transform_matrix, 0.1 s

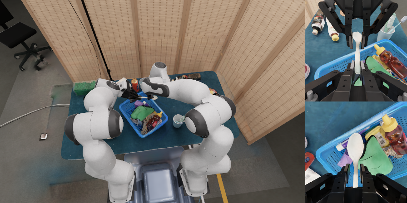R 515 19 225, -1 25 -97, -100 -5 0, 21. L 510 90 226, 3 -77 -64, -100 -5 1, 9. Camera -166 21 1248, 53 -2 -85, -8 -100 -2
right matrix: 0.045 -0.999 -0.009 0.515 -0.968 -0.046 0.247 0.019 -0.247 -0.002 -0.969 0.225; gripper: 0.021
left matrix: 0.039 -0.999 0.033 0.510 -0.641 -0.051 -0.766 0.090 0.766 0.008 -0.642 0.226; gripper: 0.009

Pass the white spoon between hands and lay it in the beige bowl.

right matrix: 0.045 -0.999 -0.009 0.514 -0.968 -0.046 0.247 0.018 -0.248 -0.002 -0.969 0.224; gripper: 0.040
left matrix: 0.036 -0.999 0.031 0.511 -0.642 -0.047 -0.765 0.090 0.766 0.007 -0.643 0.226; gripper: 0.000
